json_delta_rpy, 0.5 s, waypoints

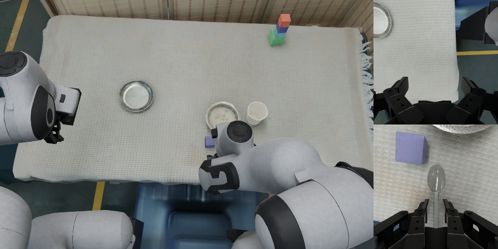R 296 -122 33, -2 1 -100, 25 -97 -1, 23. L 292 375 292, -2 2 -100, -100 1 2, 85. Camera 14 2 1152, 35 2 -94, 11 -99 2

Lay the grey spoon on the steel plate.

{"right": {"position": {"x": 5.8, "y": 1.3, "z": -9.8}, "rotation": {"roll": -0.2, "pitch": -0.7, "yaw": -0.4}}, "left": {"position": {"x": 0.1, "y": -0.2, "z": 0.1}}}
